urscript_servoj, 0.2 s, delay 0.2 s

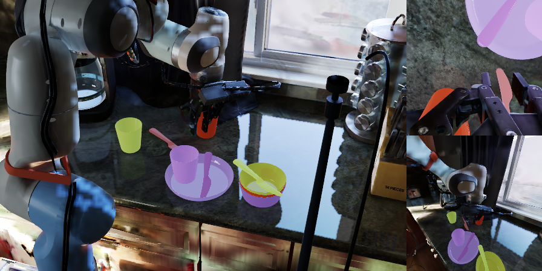R joints -12 8 -1 -124 6 129 -66, 525 -110 97, -4 9 -99, -74 67 9, 33. Camera -547 -463 889, 77 25 -59, 30 -95 0
servoj([-0.2121, 0.1332, -0.0254, -2.1714, 0.1131, 2.2545, -1.1565])
rq_move(161)

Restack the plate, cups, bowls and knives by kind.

servoj([-0.0794, 0.1724, 0.0673, -2.1419, -0.0071, 2.3217, -1.0181])
rq_move(163)
